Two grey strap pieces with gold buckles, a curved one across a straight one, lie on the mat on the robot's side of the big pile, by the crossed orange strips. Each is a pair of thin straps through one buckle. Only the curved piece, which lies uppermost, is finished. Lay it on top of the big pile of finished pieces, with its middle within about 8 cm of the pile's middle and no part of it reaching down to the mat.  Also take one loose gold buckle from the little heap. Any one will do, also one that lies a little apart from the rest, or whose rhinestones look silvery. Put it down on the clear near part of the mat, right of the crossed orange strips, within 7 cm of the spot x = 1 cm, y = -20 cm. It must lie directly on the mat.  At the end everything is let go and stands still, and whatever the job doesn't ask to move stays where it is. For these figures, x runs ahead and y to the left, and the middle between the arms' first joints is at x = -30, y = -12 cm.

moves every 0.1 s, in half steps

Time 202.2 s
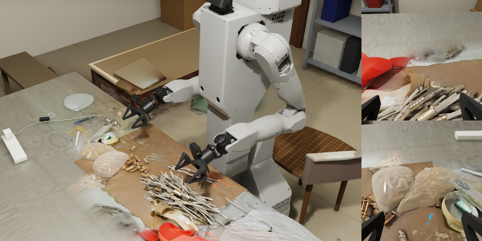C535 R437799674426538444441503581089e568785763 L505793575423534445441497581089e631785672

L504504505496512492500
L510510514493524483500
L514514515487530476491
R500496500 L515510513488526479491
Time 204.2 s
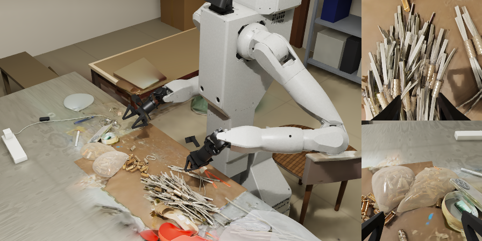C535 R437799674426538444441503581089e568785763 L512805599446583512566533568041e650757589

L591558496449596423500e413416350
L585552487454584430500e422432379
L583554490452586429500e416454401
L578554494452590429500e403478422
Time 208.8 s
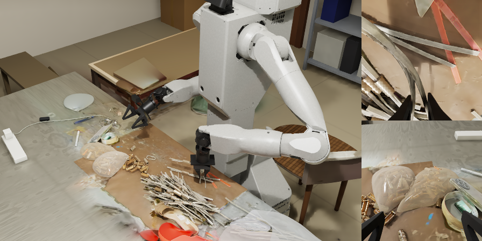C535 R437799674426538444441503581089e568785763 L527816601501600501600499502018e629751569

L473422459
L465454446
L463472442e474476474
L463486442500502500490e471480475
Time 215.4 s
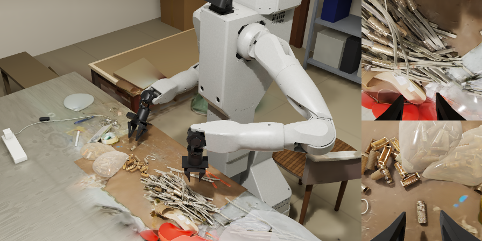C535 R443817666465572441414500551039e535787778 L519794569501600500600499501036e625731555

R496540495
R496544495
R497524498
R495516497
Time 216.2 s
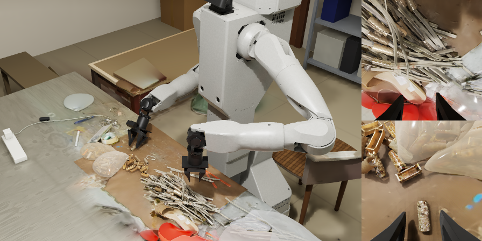C535 R443828665466573440414501551039e535787777 L519794569501600500600499501036e625731555

R494514498e488498506
R494512498
R492510501
R494504501500502503461
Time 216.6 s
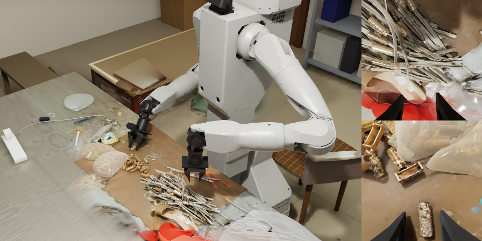C535 R443830664466572440414502551039e534787777 L519794569501600500600499501036e625731555

R496502502500502503461
R495502504500502503477
R496502502502500501488
R498502503502500501488
R498502503502500501488
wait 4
R504468501
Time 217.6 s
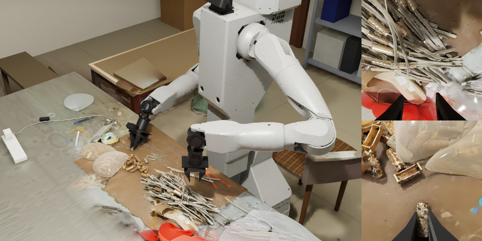C535 R443830664465573441414501551013e534787777 L519794569501600500600499501036e625731555

R512436501
R537432497
R558446494
R566470497
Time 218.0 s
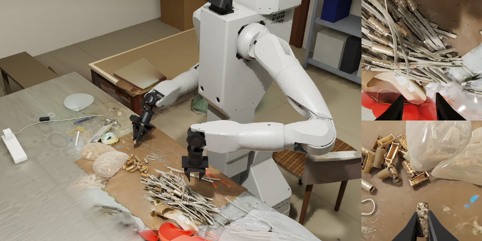C535 R449819664464572441414499551013e538786779 L519794569501600500600499501036e625731555

R577490495
R577494495
R576496497
R578498494e547482521
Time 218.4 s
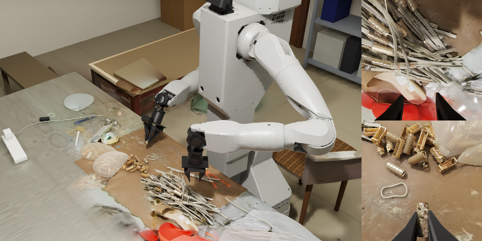C535 R461819663465573442414499551013e547784781 L519794569501600500600499501036e625731555

R577496495e545480522
R574494496
R573498498
R574502496
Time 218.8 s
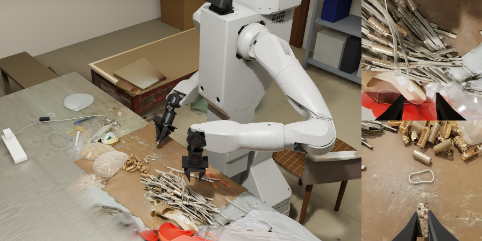C535 R475819663464573442414499551013e555781784 L519794569501600500600499501036e625731555

R569504492
R550518496
R528526498
R519528501
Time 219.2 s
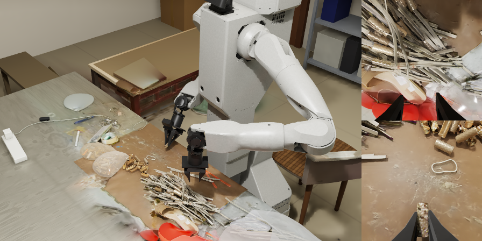C535 R485823662465572441414500551013e562778785 L519794569501600500600499501036e625731555

R512518501
R511514498
R505514496
R503516500
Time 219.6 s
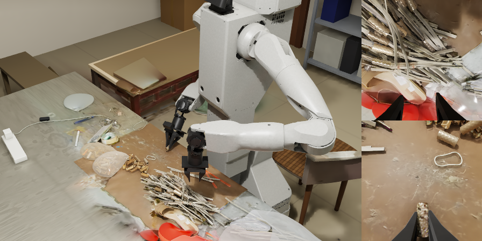C535 R486827662465573441414500551013e563778785 L519794569501600500600499501036e625731555

R503514500
R502512497
R502512497
R502512497
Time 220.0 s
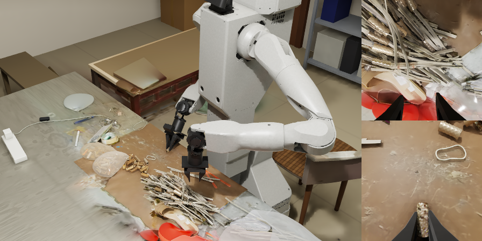C535 R487830662465573441414500551013e563778785 L519794569501600500600499501036e625731555

R502506497
hold
hold
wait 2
R503502500498500499526
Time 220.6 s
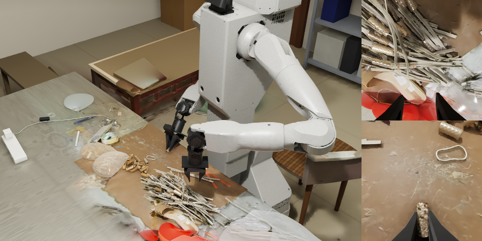C535 R487830662465572441414500551015e563778785 L519794569501600500600499501036e625731555

R501500498498500499526
R501500498500500500520
hold
R506502499
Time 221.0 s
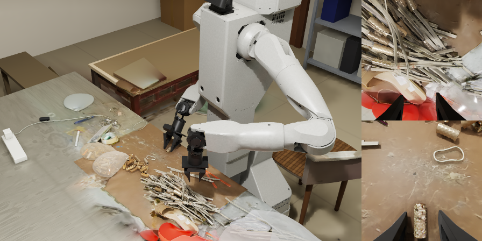C535 R486830662463572441414499552036e563778785 L519794569501600500600499501036e625731555

R506502499
hold
R504468505
R503434510
R486410527
R467402540
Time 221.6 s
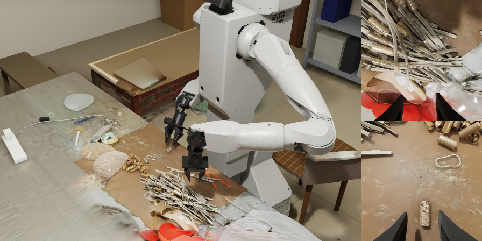C535 R487819664466573440414502551036e564776788 L519794569501600500600499501036e625731555

R444420561
R442430564
R464460541
R487484515
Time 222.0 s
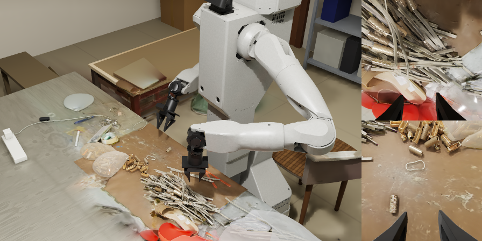C535 R477808674464573441414499551036e559773795 L519794569501600500600499501036e625731555

R502492497
R498494499
R494494501
R496496502
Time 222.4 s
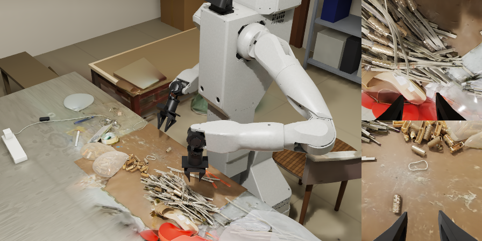C535 R478808674465573441414500551036e560773795 L519794569501600500600499501036e625731555

R497498500
R499498502
hold
hold
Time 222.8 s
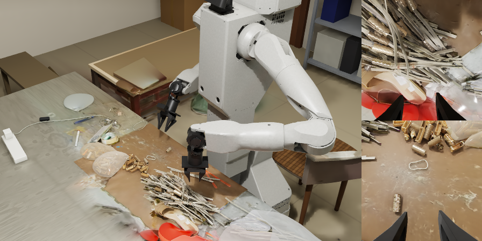C535 R479809674465573441414500551036e560773795 L519794569501600500600499501036e625731555

hold
hold
hold
hold
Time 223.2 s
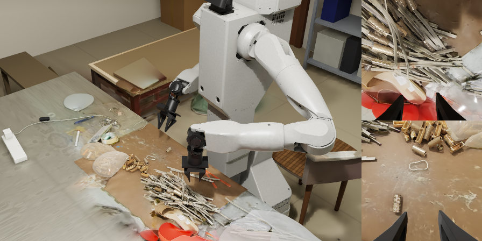C535 R479808674465573441414500551036e560773795 L519794569501600500600499501036e625731555

hold
hold
hold
hold
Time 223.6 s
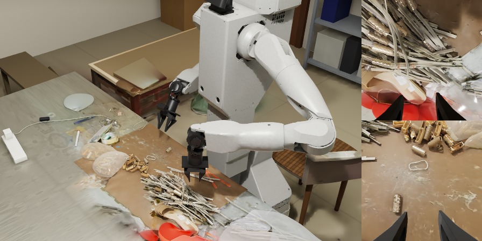C535 R479808674465573441414500551036e560773795 L519794569501600500600499501036e625731555

done
